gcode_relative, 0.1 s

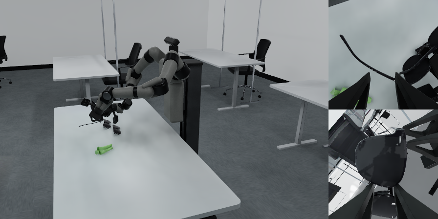R 536 -15 194, 88 48 4, -34 58 74, 29. L 567 89 193, 27 -63 -73, -58 -71 40, 36. Base. Camera 681 1758 840, -30 -89 -34, -95 32 0

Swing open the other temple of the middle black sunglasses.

T1 G91 G1 X0.0 Y0.0 Z0.0 A0.0 B0.0 C0.0 S24.5
T2 G91 G1 X-1.3 Y-8.9 Z5.7 A1.4 B-2.1 C-3.1 S35.8
